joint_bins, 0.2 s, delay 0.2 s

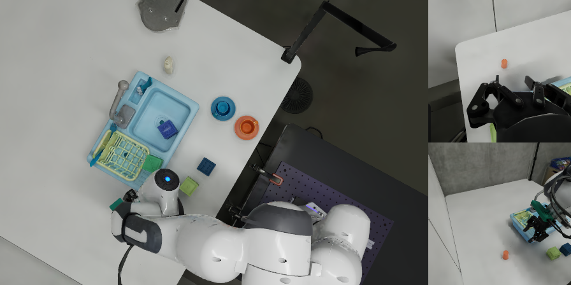R joints 9 25 11 -129 81 154 55, 520 239 177, 16 58 -80, 93 -35 -6, 75. Camera 391 -66 1319, 1 -4 -100, -88 -48 1

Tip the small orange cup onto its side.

129 138 131 136 137 128 117 215
